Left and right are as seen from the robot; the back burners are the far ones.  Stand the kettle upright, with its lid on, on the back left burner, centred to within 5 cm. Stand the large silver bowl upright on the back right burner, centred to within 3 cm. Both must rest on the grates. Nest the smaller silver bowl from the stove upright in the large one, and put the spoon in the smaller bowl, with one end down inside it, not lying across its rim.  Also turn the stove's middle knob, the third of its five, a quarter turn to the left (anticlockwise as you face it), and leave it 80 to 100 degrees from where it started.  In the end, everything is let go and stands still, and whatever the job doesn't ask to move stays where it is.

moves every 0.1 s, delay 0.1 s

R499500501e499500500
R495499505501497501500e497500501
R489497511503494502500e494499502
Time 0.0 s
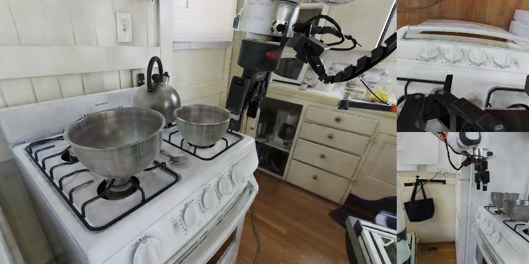C526 R525545349493600505445500417087e637457295

R481494519505490504500e489499504
R474491528507486505500e484499506
R467488537509482506500e479498508
R462486545512478506500e474498511
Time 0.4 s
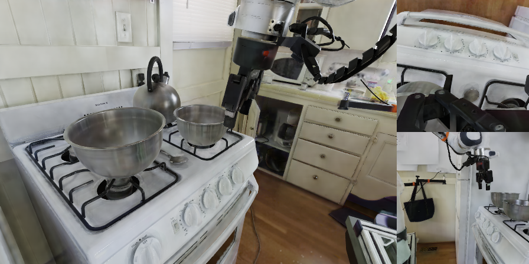C526 R521544353488599507453501412087e635457296

R457485550514475507500e470499513
R453483554516473506500e467500515
R450481558518471506500e465501518
R449479561520470505500e463502520
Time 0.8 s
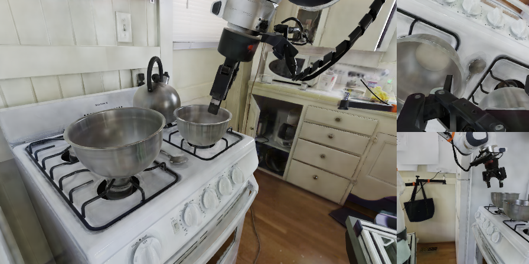C526 R508539368476596517478512403087e628457300

R448478564523468505500e463503523
R448477566525468504500e463505525
R449476567526467503500e463506527
R452475568527468502500e464508528
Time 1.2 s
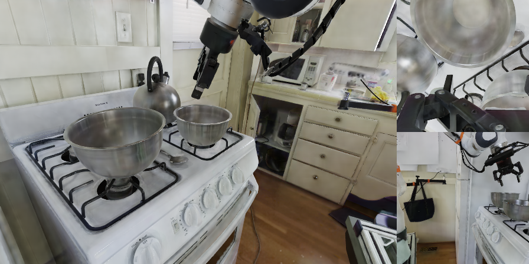C526 R495533385463589529507533406087e619458305

R454474569529469501500e465510530
R458474570530470500500e467511531
R461474568531471499500e469512531
R464474565531473498500e471514532
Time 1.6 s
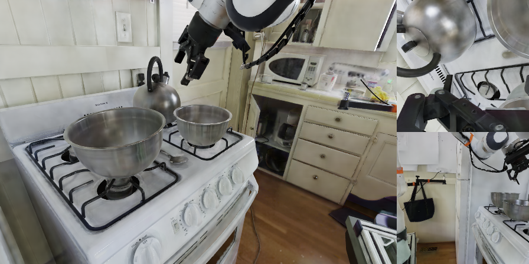C526 R485527402453580538530555422087e612460312

R467475561531475498500e474514532
R470475556530477498500e476515531
R473477552528479497500e478515530
R476478548527481497500e481515528
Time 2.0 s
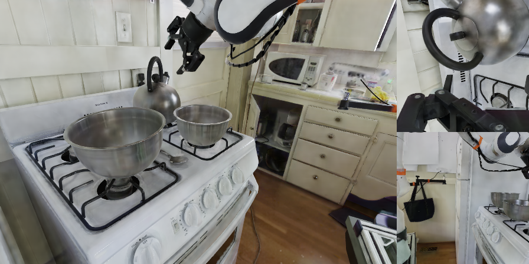C526 R478521419444568548547573451087e606463319

R479479543525484497500e483514526
R483481537522486498500e486513523
R486483531519489498500e488512520
R488485525515491499500e491510516
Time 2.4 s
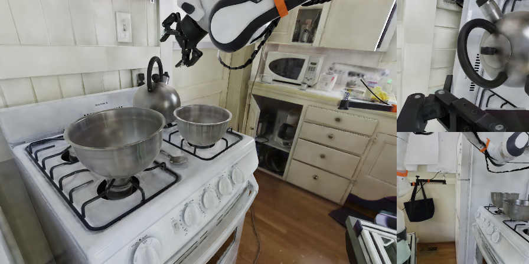C526 R475517430439559553556579477087e602466325

R490487518511494499500e493508512
R491490511507496500500e495506509
R492491507504498501500
R493492505503498501500
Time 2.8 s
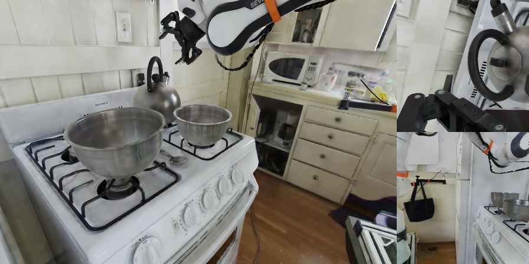C526 R473515434437555555558580487087e600468328

R494493504503498501500
R495494504
R496495504
R497497503
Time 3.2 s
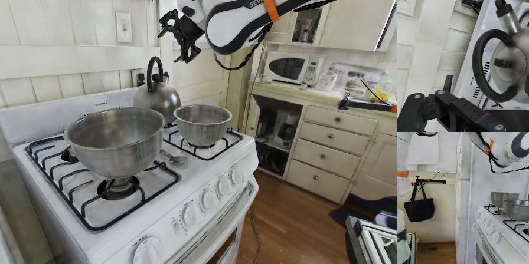C526 R472514435436554555558581489087e600468329

R498499502
hold
hold
hold
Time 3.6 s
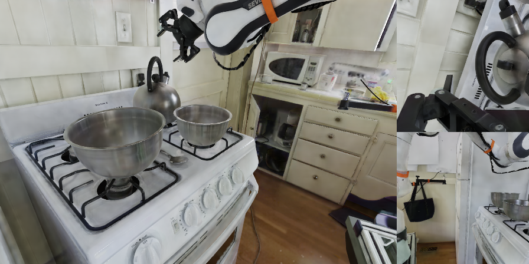C526 R472513436436553555558581490087e600468330

hold
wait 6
R493506505500500500468
R485513511500500499468
R475520519500500499472
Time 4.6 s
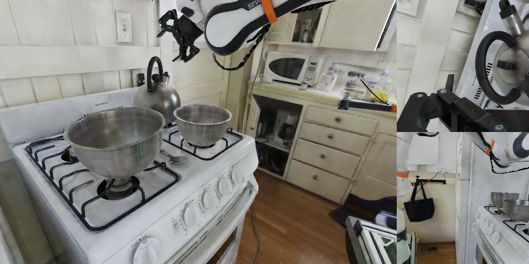C526 R471514436436553555558581490079e599469330

R467526525500500499482
R472521521500500500492
R474518520
R476513518
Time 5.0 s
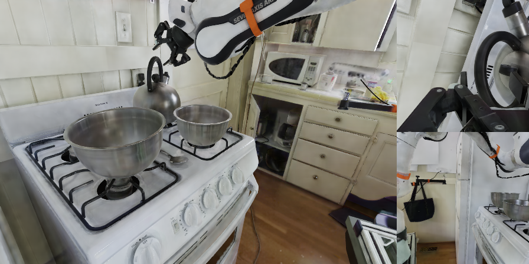C526 R464521441435553555559580491055e593475336

R478510517
R478510516
R484508512
R488505508
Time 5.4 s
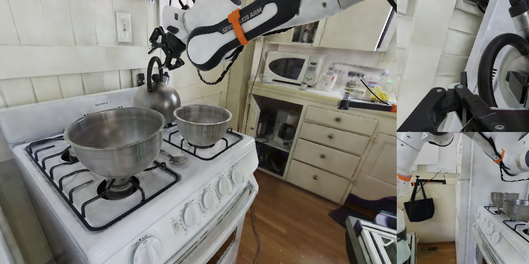C526 R460524445435552555558581491055e589479340

R493502505500501498460
R495500503500501498460
R497500501500501498460
R498502501500501498460
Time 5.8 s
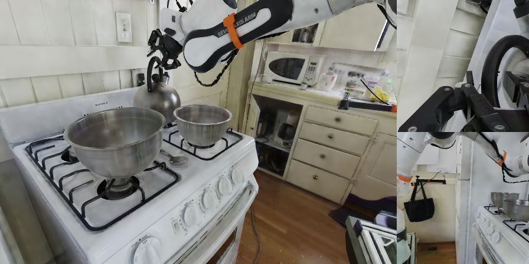C526 R458524446434552555557582492037e588482341

R498502500499501498467
R499502500499501499477
R500502500499501499480
R500502500499500500480
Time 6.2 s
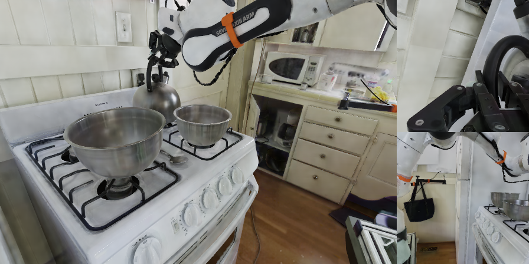C526 R458524446436553555559581492020e587482341

R500502500499500500480
R500502500
R500502500
R500502500
R500502500
R500494500
R500486500
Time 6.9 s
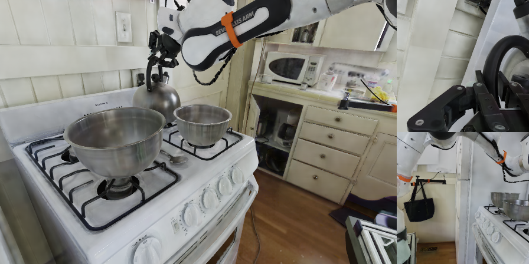C526 R458524447436553555559580491020e587482341

R500479500
R500472500
R500472500
R500472500503499502490
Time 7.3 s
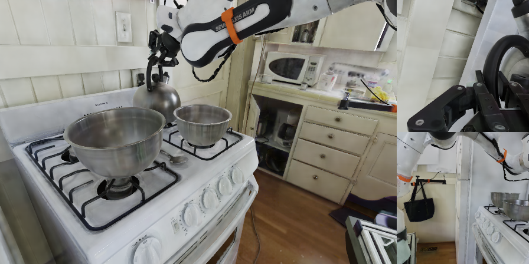C526 R458524447437556554560579489020e587482341

R499473499503499503490
R499474499503499503490
R499474499503499503490
R499474499503499503490
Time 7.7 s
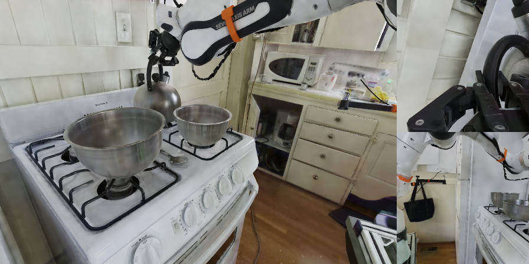C526 R458523447438556554561579488020e587482341

R499476499503499503490
R501482498502499502490
R502490498
R502497498
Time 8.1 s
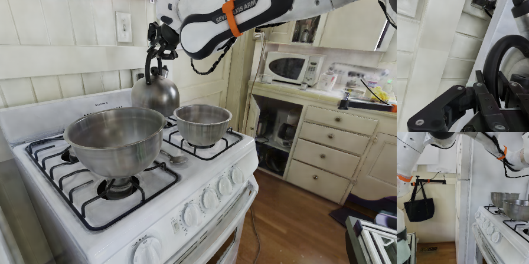C526 R457517447436554555559580491020e587481341

R502502498
R502504498
R501504498
R501503498
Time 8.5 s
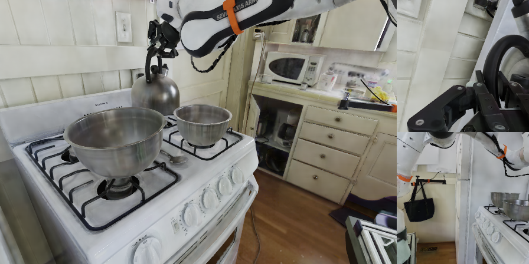C526 R457517447436553555559580491020e588481340

hold
hold
R501498500
R501498500
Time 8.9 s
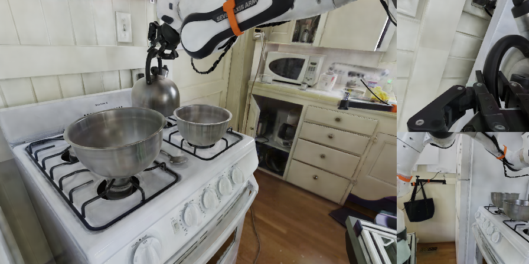C526 R458517447436554555559580491020e588481340

hold
hold
hold
hold
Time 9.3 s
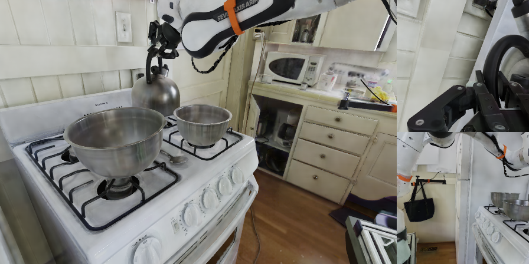C526 R458517446436553555559580491020e588481340

hold
R490500490500498500490
R480500479500497500490
R471501470500495500490
R465501464500494500490
R463502463500494499490
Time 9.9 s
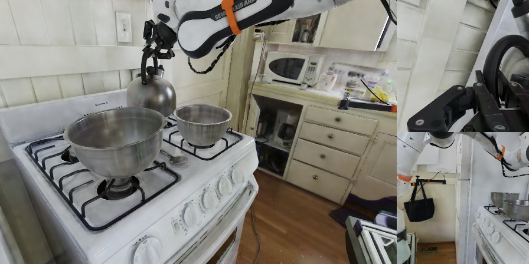C526 R453517441434553553559580493020e587481339

R472502475501496499490
R472502477501497499490
R471503478501497499490
R466503475501496499490
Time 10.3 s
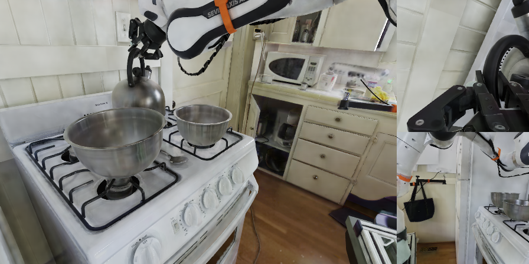C526 R445517430430553548559581496020e585481337

R471503483501497499490
R468503482501497499490
R465503481500497499490
R461503477500496499490
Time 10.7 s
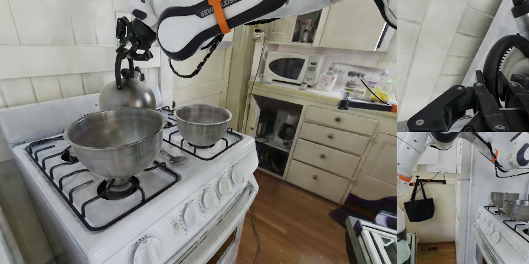C526 R438517421428553545559581499020e582481335

R467503483500497498490
R465503481501497498490
R464503481501497498490
R461503477501496498490
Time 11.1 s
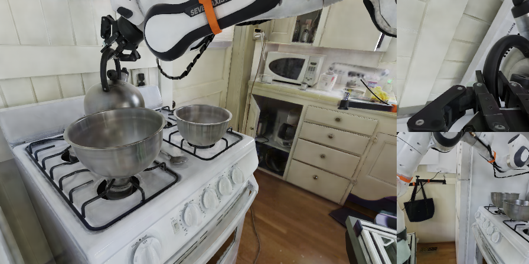C526 R430517412426553541559581502020e579484334

R467503483
R465503481501497499490
R464503480501497499490
R460504476501496498490
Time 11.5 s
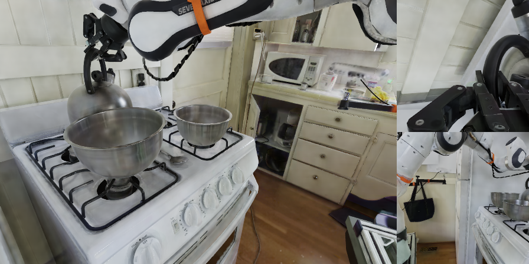C526 R422517404424553537559581504020e575487333

R466504482501497498490
R467505483501497498490
R469506486502498499490
R471507488502498499490
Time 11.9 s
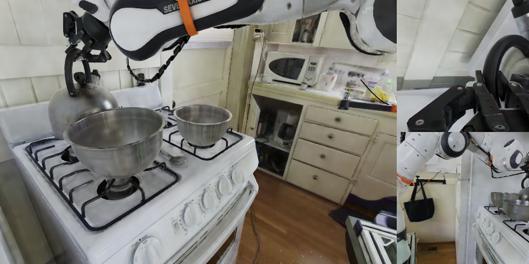C526 R414517395423554533559581506020e571491331

R473507490
R478511493
R482513497502500498490
R485515500
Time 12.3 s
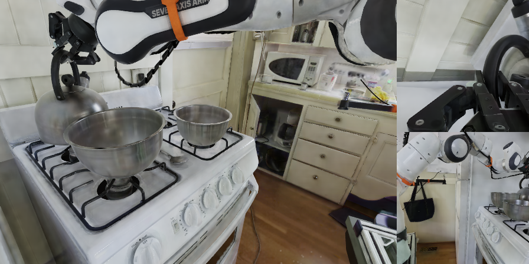C526 R409518391422554531558581508020e567495331

R488512502
R490512503
R492512503
R493513503
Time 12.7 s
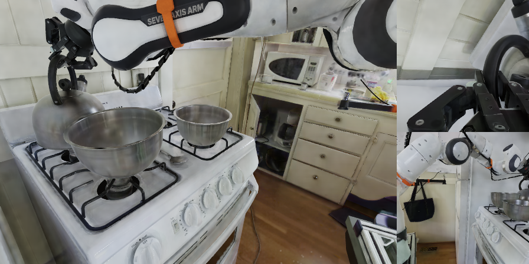C526 R407521390422554531559581508020e566497331

R493513503
R493512503
R493509503
R493507503
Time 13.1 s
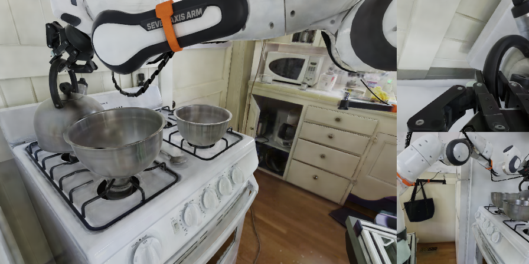C526 R407524390422555530559580508020e565498331

R493505503
R493504503
R493504503502501500530
R494503503501501500530
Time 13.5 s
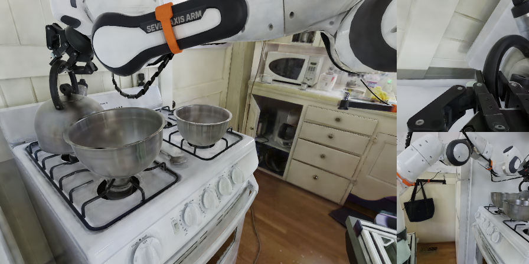C526 R407524390422555531560580509020e565498331

R495502503501501500530
R498505503500501500521
R500509502499501499512
R501511501
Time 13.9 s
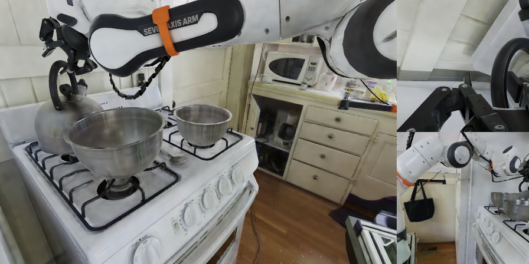C526 R405523391421553532558581510048e564500331

R501508500
R502505500
R502501499
R502500499
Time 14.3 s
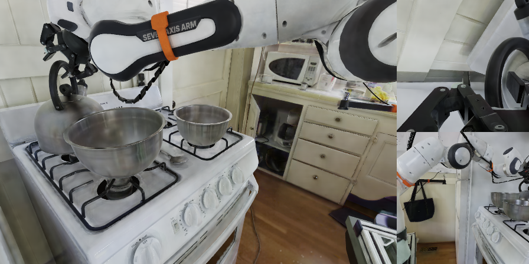C526 R405525391422554532559580509050e563501331

R502500499
R502500499
R502500499
R502500499
R502500499
R502499499
R502499499
R502499499
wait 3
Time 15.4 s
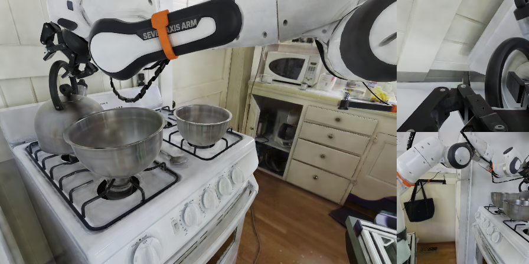C526 R405525391422554532559580509050e563501331

R501502499
R501502499
hold
hold
hold
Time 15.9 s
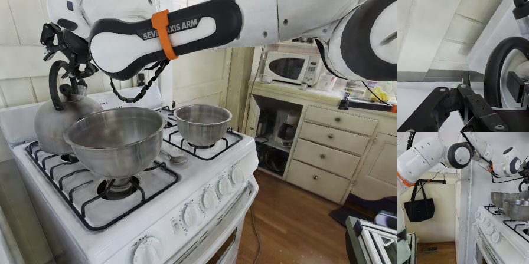C526 R405525391422554532560580509050e564501331

hold
hold
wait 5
R510492495
R521485491
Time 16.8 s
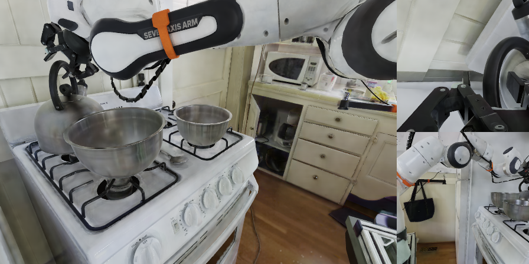C526 R406525391423555532560580509050e564499331

R533481485499500499500
R543481481499501497500
R549484478498501495500
R539490482499501496500
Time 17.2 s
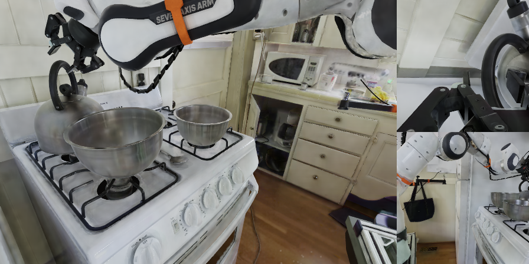C526 R412520387423556532561579508050e570490329

R541500481497502494500
R542508479496503493500
R546514477494503490500
R537511483495503492500
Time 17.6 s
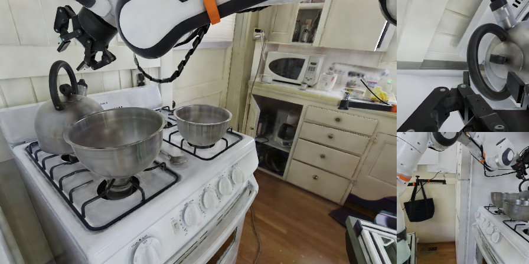C526 R422519381427561531565576505050e579479325

R539509483495503491500
R541509481494504490500
R544511478493504489500
R534507483495503492500
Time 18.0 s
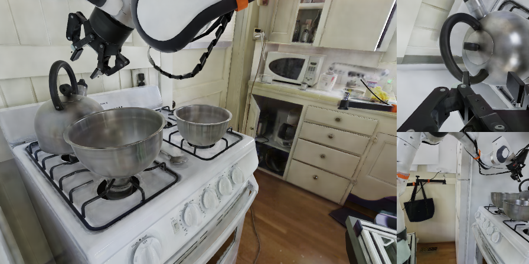C526 R433523376434569530572570499050e586472321

R535506482495503492500
R538507481494504491500
R542509479493504490500
R532505484495503492500
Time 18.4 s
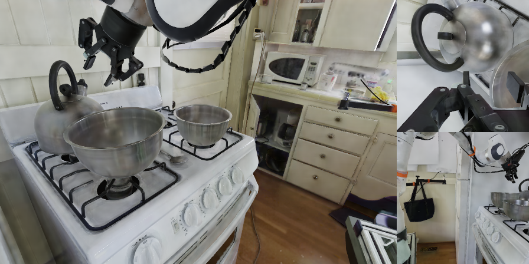C526 R445527369443577527579561492050e593467316

R533504483495503492500
R535505482494504492500
R539507479493504490500
R529503484495503493500
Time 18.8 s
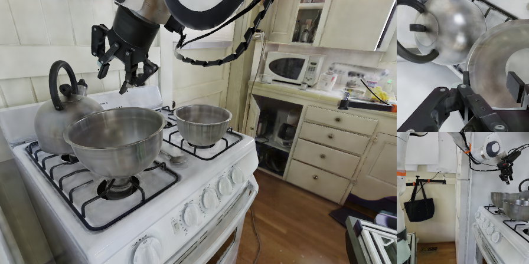C526 R454529364450583525583554487050e599464313

R530502483495503493500
R532504482495504492500
R537506479494504491500
R528502484495503494500
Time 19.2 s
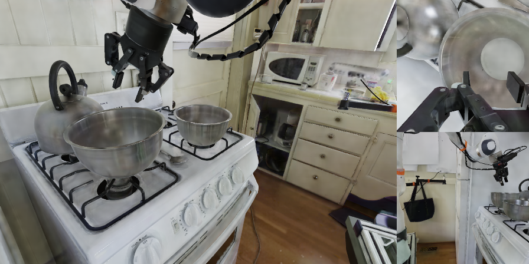C526 R464532358459589522588545482050e604461309

R528501484495503494500
R527501485495503494500
R526501485495503494500
R522500486495503495500
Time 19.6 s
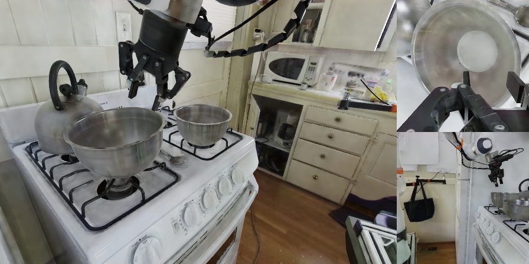C526 R473535352467593518590537478050e609460306

R517498489496503496500
R513497491497502497500
R509496493497502498500
R506496494497502498500
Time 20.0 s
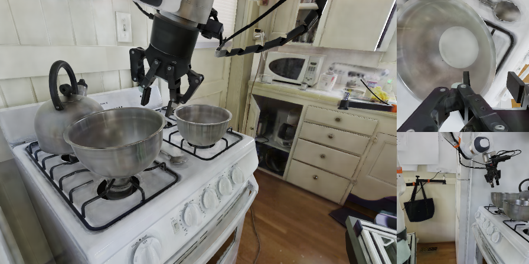C526 R480537349473595516592530475050e612459304

R504495494498501499500
R503495495498501499500
R503495495
R503494495498501499500
